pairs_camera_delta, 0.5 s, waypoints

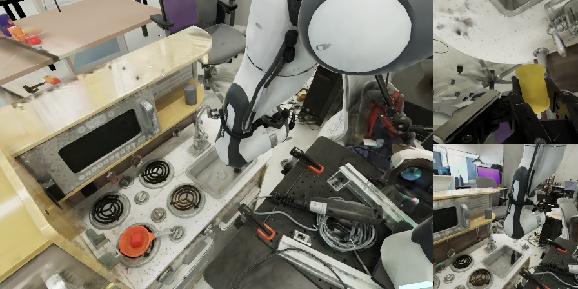R 32 -106 839, -16 2 99, -97 17 -16, 32. Camera 755, 0 -66 -75

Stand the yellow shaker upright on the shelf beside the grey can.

position x=-83 y=-2 z=-105 rotation rx=+0.3 ry=-13.0 rz=-15.8 grip=-32
